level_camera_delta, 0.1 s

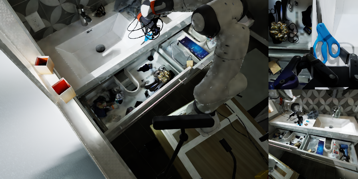R 114 949 918, -4 100 -8, -67 3 74, 62. Camera 972, 0 89 46, 100 -1 0

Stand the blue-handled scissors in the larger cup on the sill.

R500422506500499500460
